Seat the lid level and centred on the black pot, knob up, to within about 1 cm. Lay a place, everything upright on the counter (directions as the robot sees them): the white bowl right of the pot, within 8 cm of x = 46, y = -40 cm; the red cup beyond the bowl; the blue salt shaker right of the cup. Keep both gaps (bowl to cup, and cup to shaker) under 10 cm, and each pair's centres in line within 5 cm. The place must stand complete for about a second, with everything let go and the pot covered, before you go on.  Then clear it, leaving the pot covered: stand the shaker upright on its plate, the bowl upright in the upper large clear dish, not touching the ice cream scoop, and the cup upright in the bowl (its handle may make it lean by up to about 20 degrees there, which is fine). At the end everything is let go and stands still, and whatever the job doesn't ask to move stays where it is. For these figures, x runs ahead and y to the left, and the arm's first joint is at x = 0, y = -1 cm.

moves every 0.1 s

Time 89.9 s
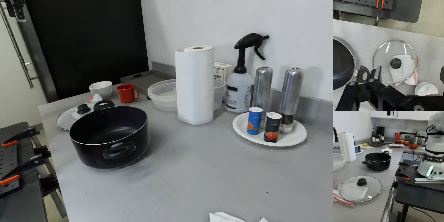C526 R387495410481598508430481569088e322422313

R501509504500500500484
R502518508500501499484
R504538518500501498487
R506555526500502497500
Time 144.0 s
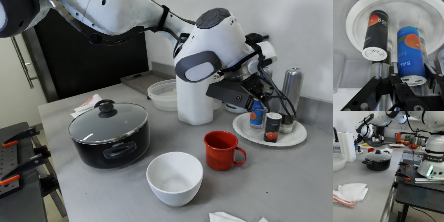C526 R570571395551578535443501582041e430485353

R492513503
R496509502
R500503501
R503499500
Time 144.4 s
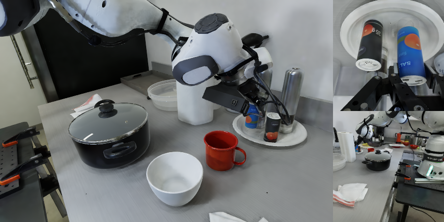C526 R567575395549580535442499582041e429485353

R504498500
R504498500
R504498500
R504498500
R503499500
R502500500
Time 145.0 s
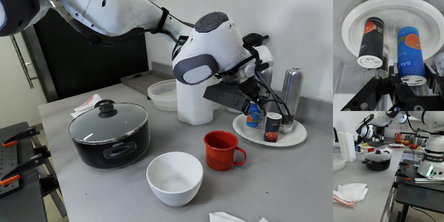C526 R568573395550579535442500582041e429485353

R501502501
R501502501
R501503501
R501503501
R500503501
R495496497
R490489494500502500490
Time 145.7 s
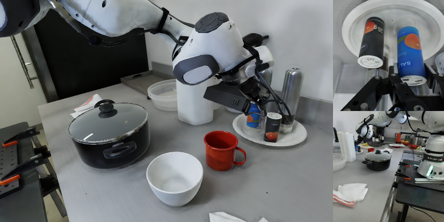C526 R568573395550579535442500582041e429484352

R479485477500506500490
R468482460500509500490
R465486436499514501490
R466491419499517502490
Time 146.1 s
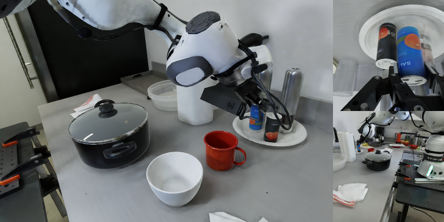C526 R567571384556577531451500587041e429477348

R471496410498520503490
R476501406498522503490
R477504408498523503490
R476505410499524502490
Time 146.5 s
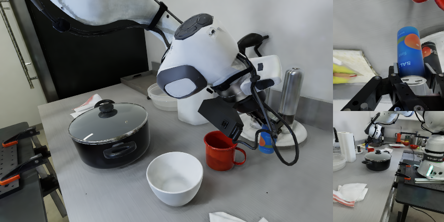C526 R564573356560578518470501595041e428471341

R468505425499521501490
R460504437500517501490
R458505458500513501490
R459506473500509502490
